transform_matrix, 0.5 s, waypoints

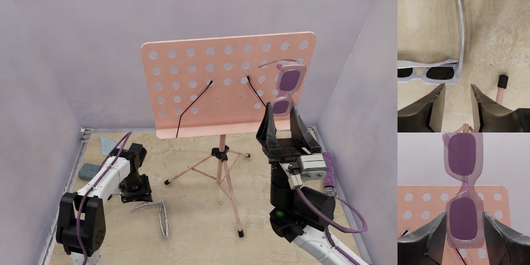R 265 -169 630, 56 4 83, 4 -100 3, 45. L 355 191 90, -4 -1 -100, 97 24 -4, 30. Camera -126 2 1017, 65 0 -76, -1 -100 -1
right matrix: -0.831 0.039 0.555 0.265 -0.017 -0.999 0.045 -0.169 0.556 0.028 0.830 0.630; gripper: 0.045
left matrix: -0.241 0.970 -0.039 0.355 0.970 0.241 -0.006 0.191 0.004 -0.040 -0.999 0.090; gripper: 0.030

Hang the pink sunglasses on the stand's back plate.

right matrix: -0.831 0.039 0.555 0.265 -0.017 -0.999 0.045 -0.169 0.556 0.028 0.831 0.630; gripper: 0.035
left matrix: -0.260 0.963 -0.069 0.356 0.962 0.264 0.066 0.201 0.082 -0.049 -0.995 0.084; gripper: 0.029
